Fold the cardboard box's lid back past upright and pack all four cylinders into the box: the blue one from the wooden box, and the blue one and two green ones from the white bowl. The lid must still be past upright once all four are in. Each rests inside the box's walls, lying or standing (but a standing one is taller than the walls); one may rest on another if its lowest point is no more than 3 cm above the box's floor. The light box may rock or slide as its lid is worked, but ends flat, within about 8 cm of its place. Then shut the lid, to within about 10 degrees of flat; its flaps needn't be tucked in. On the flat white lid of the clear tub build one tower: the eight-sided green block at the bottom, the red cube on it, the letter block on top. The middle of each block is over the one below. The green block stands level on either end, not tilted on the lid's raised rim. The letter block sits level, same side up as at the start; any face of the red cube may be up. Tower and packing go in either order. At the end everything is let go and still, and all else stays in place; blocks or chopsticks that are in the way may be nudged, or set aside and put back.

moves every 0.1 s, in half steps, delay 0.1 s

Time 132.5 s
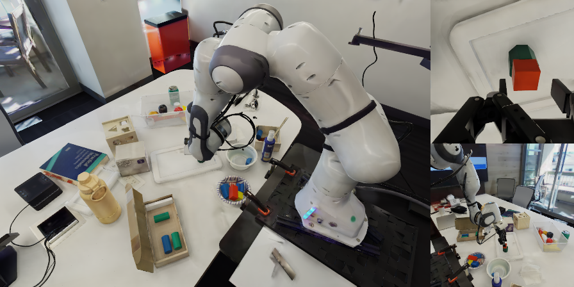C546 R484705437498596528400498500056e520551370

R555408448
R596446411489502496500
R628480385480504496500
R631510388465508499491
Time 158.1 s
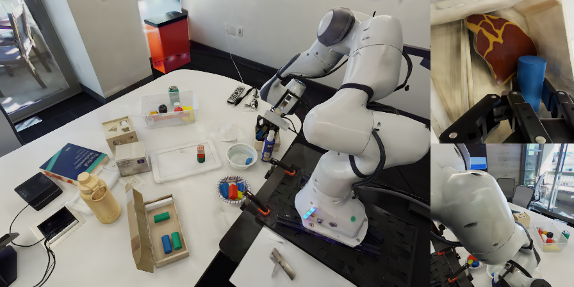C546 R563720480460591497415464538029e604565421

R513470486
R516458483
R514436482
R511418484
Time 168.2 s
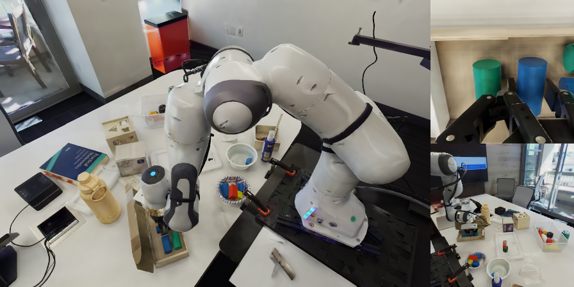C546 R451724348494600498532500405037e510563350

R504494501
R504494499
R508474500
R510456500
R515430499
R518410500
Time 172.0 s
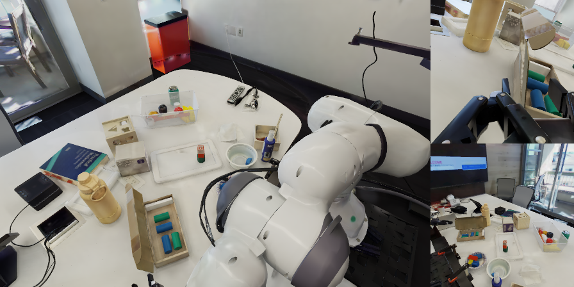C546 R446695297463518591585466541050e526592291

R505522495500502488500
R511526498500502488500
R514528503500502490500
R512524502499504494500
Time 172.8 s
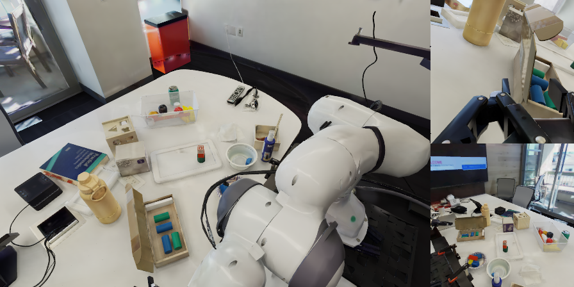C546 R447698296465519592583461540050e527597291

R500496502
hold
hold
hold
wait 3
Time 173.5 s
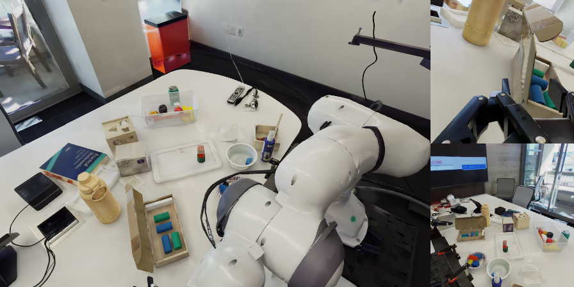C546 R446698296466519592583461539050e526597291

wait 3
R500498522
R499498545498496502500
R492500558
R486502560497496504500
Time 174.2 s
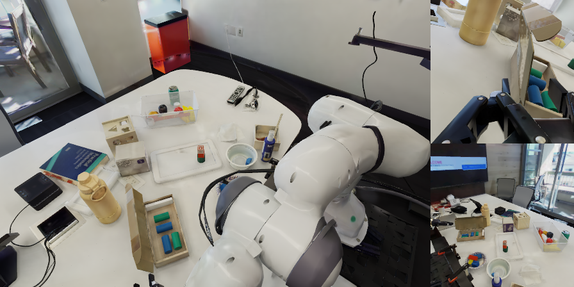C546 R447698299467519592583460538050e526595292

R478504557497494504500
R475506552497494504500
R479506534497492505500
R484504517497492505500
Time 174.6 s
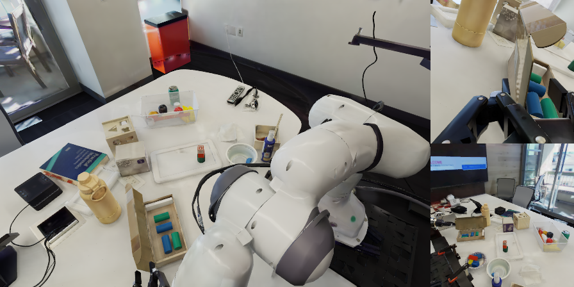C546 R446698307468519593583460537050e523592295

R489500504497492505460
R490500498497492504460
R489498496497494504460
R488498498497494505464
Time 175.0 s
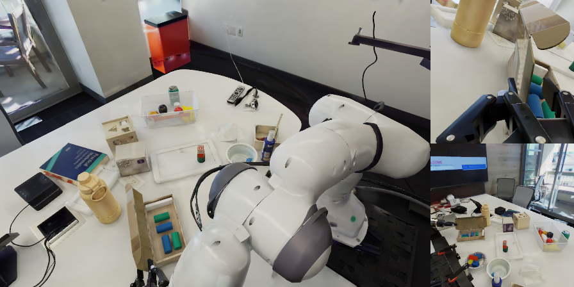C546 R445699309467520592583460538031e522591296

R490498498497494504474
R494498501499496504484
R496498501500498502495
hold
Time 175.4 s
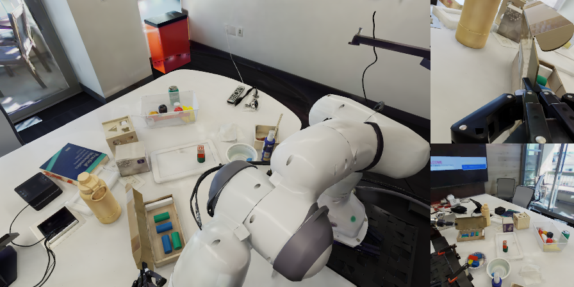C546 R444699309465521591583462540003e522590296

hold
hold
hold
hold
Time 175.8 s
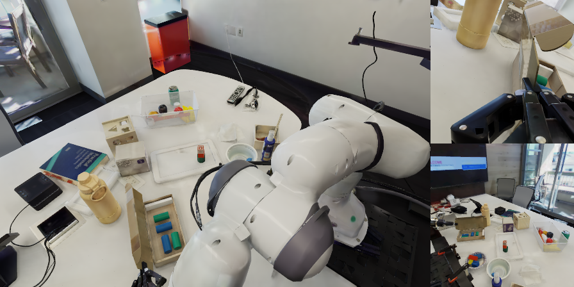C546 R444699309465521591583462541003e522590296

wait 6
R514498503494508527497
R527494510487514553497
R540494514479520573497
R554496517475524585497
R557502520468526589497
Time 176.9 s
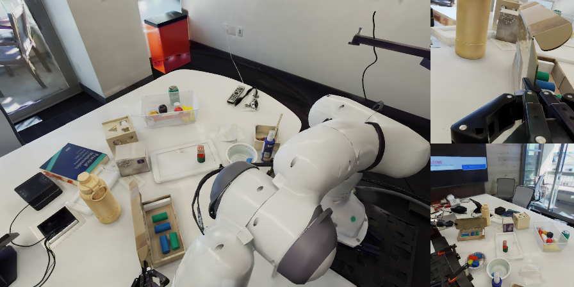C546 R446698310465518592592487538003e523590295

R559508520463526590497
R557514522459526590497
R555520521456526587497
R551526521452524584497
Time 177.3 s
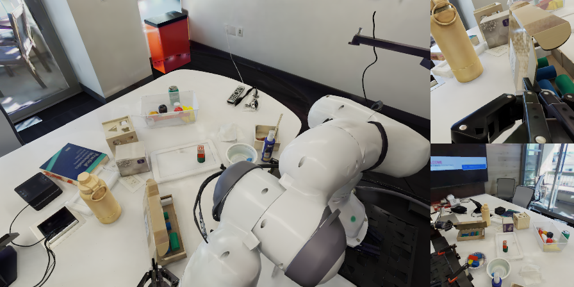C546 R453699312467517593590537525003e525587293

R549530518448522583497
R546534515446518583497
R544538515445516581497
R538542512443514578497
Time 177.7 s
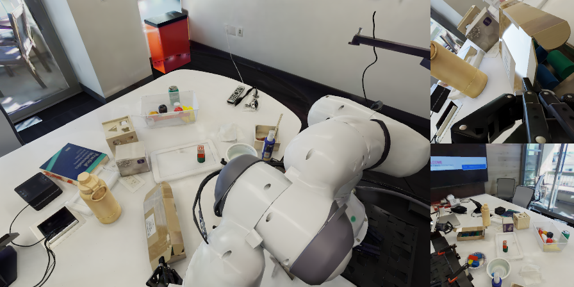C546 R458704315466525591565576503003e525583293

R533544511443510578497
R527544510446506577497
R521544508446502575497
R517530506463500550497
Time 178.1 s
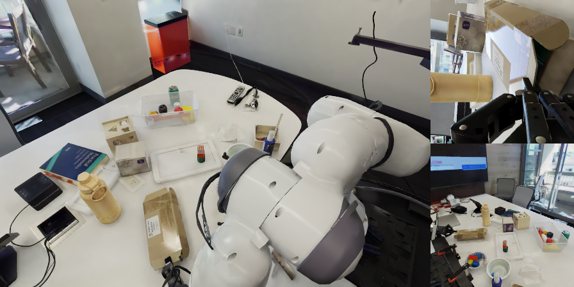C546 R462711316459533585528593477003e527579292

R514516503478500526497
R510506500488500510497
R505500497493500503497
R505500497
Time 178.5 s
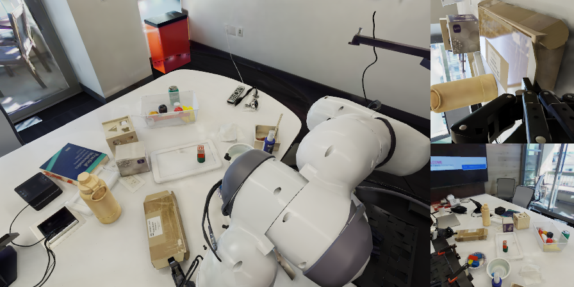C546 R463714317453535581513594467003e528578291

R505498497
R505500497
hold
hold
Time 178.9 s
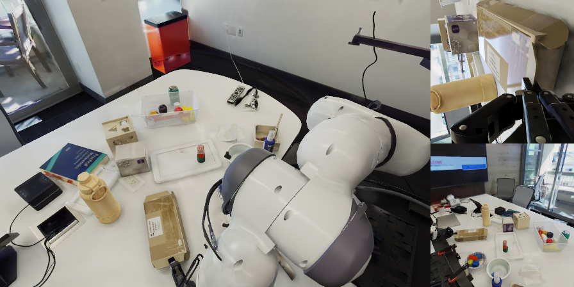C546 R463714317453536580513593466003e528578291

hold
hold
hold
R500500500500502500519
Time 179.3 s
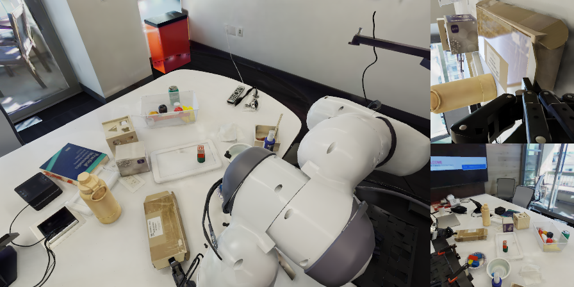C546 R464714317453537580513593465003e528577291

R500500500500502500519
R500500500500502500517
R500502500500502500508
hold
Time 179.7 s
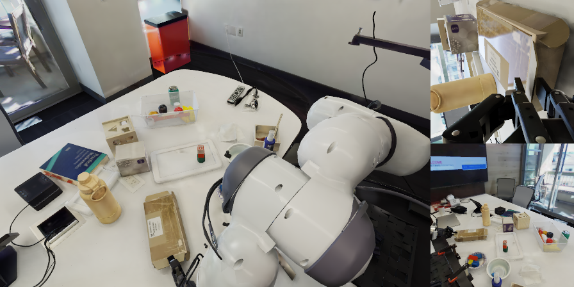C546 R463713316453537580513593465022e528577291

hold
hold
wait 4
R512492480
R523482460
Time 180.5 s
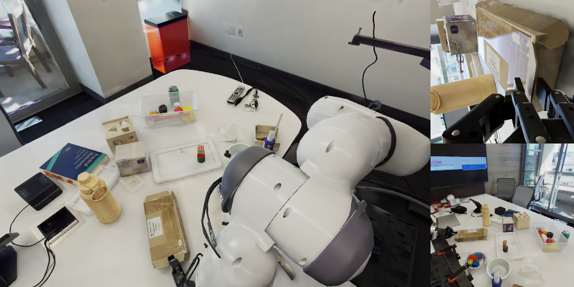C546 R464714316453537580513593465022e528577291

R531458447500500500509
R532434443500498500509
R525404456502498500525
R522382474502498498518
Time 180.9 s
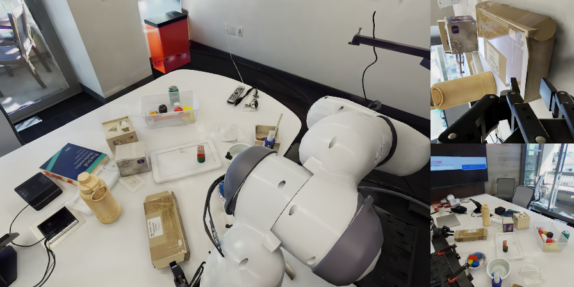C546 R467710309453537580512592463033e530574291

R519384488503498496526
R519394498503498495516
R518426504503498495508
R519456506505498495500
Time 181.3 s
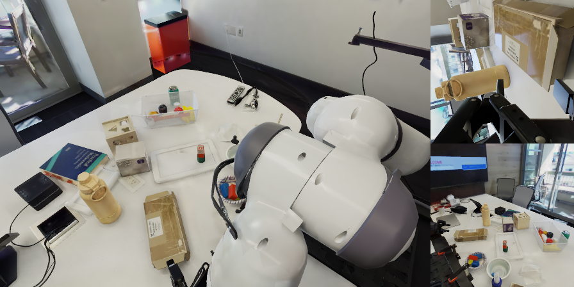C546 R467695305453537580510592463061e533563292

R519480508505498495500
R517492508505498495500
R513494505505498495500
R510492502
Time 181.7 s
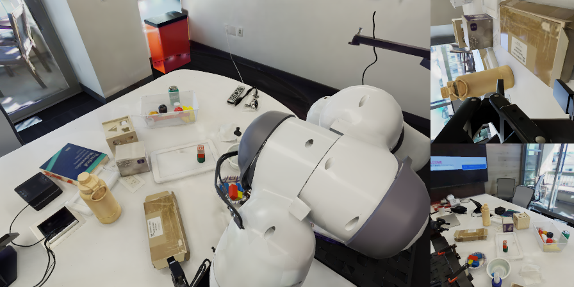C546 R468692306453537580511592463060e534559293

R508492500
R504492499
R500492498
R498494502
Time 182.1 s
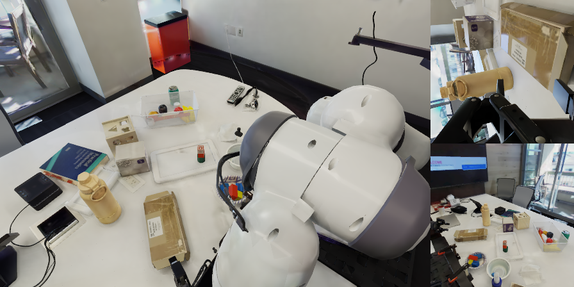C546 R470692306453537580513593465060e535559292

R497496504
R497500504
hold
hold
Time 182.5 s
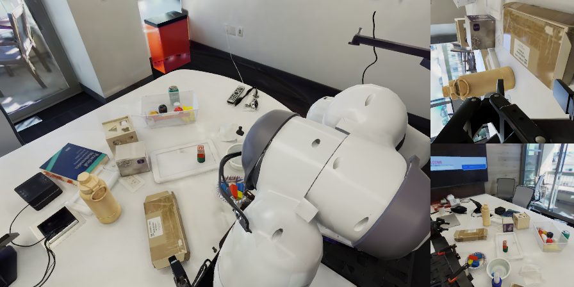C546 R469691307453536581513593466060e535558292

R500504498
R500504498
R500504498
R500504498
R500504498
R500504498
hold
R477496514487502503500
R453486529474504505500
R419478565453510509500
R396470599437516510500
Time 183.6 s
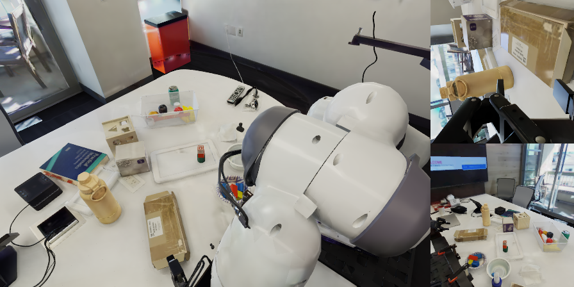C546 R466691307454540579512591460060e534556295

R394468640419522508500
R405466664409528504500
R437468677402532498490
R464470676401534494490
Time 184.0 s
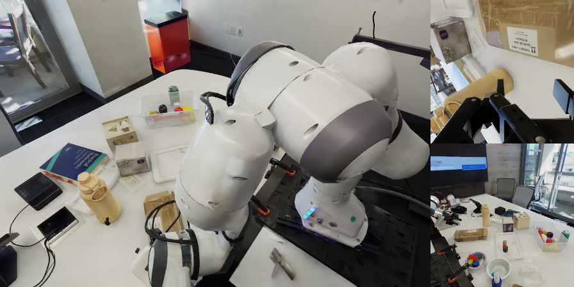C546 R449689326460567563503569428059e529545314

R500474671404536491485
R521480655411534486492
R527486608435526489494
R536492585446522487493
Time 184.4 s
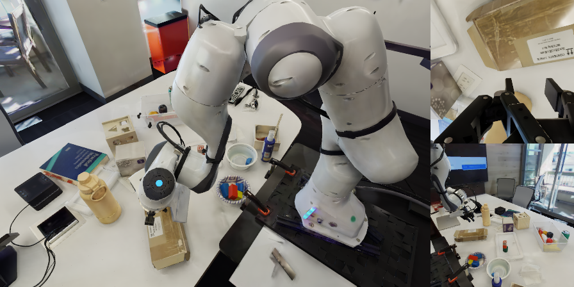C546 R446686354474592530489528405042e527536343

R536494554457518489493
R544498554456518485494
R543492560458516487500
R558492585455522483493
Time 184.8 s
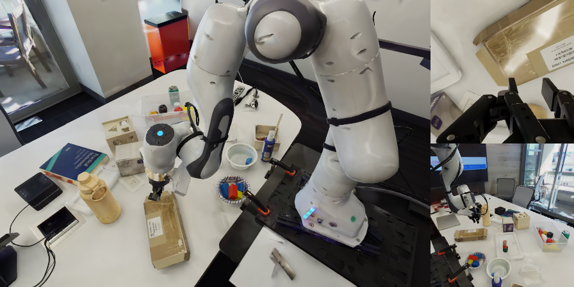C546 R451685365482598509478505402035e532535364

R553490578462520484493
R568492596453526480494
R550498563462518484500
R566502577463526482489
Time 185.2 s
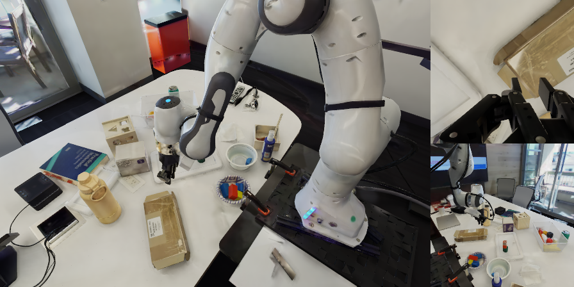C546 R458684378489599493468490406028e541534381

R578504598465534481489
R596504618473542482490
R606502632480546486500
R616502634488548487491
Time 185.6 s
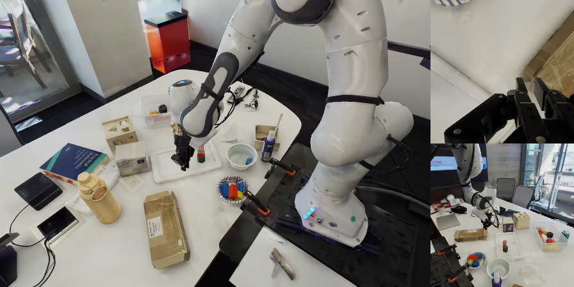C546 R473684395496597478448479417018e553535393

R623500629491550486490
R631500627495550485492
R638498626495550485500
R642496627497548483492
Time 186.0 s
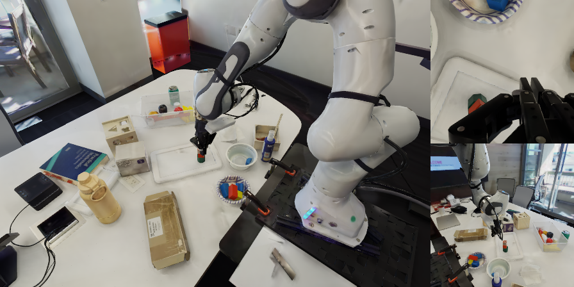C546 R489686414495597474430478432008e562535399

R644496625497548483492
R642498625497550485494
R638500626495550485500
R635506628495552485500
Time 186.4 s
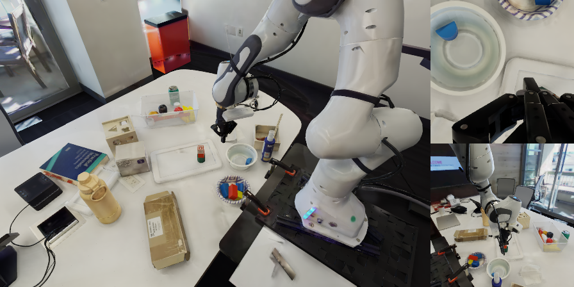C546 R513687436495597476412484455000e570533401

R633510629493552484500
R629516630493554484500
R626524632493554486500
R624534633493556486500
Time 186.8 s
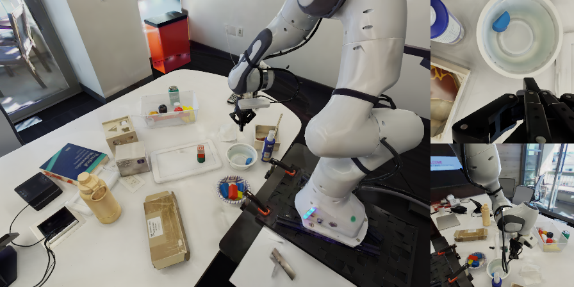C546 R535688455496597476403491478000e576535404

R623542635491556486500
R621550637490550488500
R620556641492546488500
R610564633493532493500
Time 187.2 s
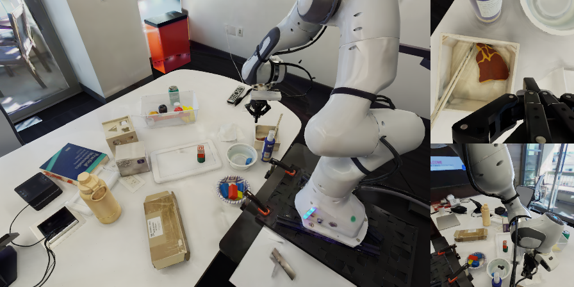C546 R556691474497597476400497503000e580542410

R599568624493520496500
R574570599492512498500
R555568579494506501500
R530554551494502501500
